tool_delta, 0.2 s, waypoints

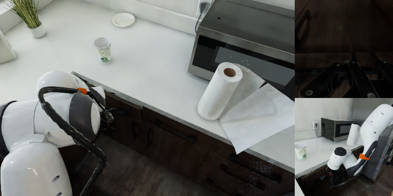R -254 929 600, 14 93 33, -89 -3 46, 27. Camera 799, 0 81 58, 100 0 0

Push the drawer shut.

R462495509504498500499
